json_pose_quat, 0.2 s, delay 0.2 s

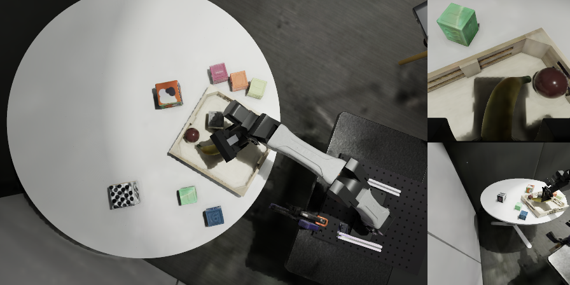R 533 -61 59, 40 53 -75, 81 -59 2, 29. Camera 551 -2 1073, 3 -4 -100, -93 -36 -1
{"arm": {"position": [0.533, -0.061, 0.059], "rotation": [0.154, -0.832, -0.426, -0.321], "gripper": 0.029}}

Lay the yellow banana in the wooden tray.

{"arm": {"position": [0.521, -0.053, 0.031], "rotation": [0.171, -0.823, -0.436, -0.322], "gripper": 0.000}}
